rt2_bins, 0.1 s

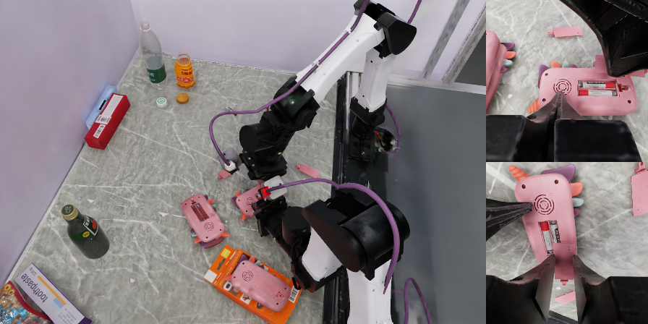R 252 -60 64, 29 20 -94, 58 -81 1, 23. L 267 7 39, 67 -71 -21, -73 -68 1, 0. Camera 216 461 850, 10 -58 -81, -98 -19 1

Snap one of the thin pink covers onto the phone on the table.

0 128 129 124 128 128 130 199 128 128 128 128 128 128 255
